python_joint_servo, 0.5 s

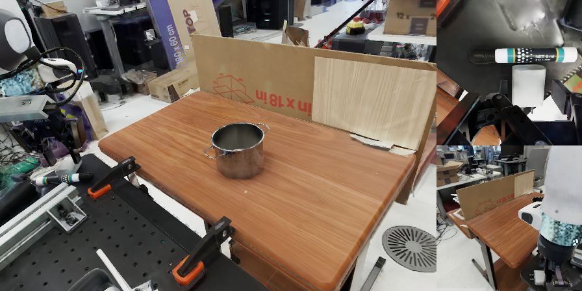R joints 35 15 8 -157 -17 172 13, 262 277 16, 0 0 -100, -72 70 0, 53. Camera 174 -361 358, 53 65 -55, 72 -68 -12
arm.servo_j([0.606, 0.260, 0.137, -2.743, -0.295, 2.998, 0.233])
arm.gripper.move(0.053)

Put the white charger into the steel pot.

arm.servo_j([0.642, 0.322, 0.095, -2.715, -0.319, 3.034, 0.253])
arm.gripper.move(0.052)
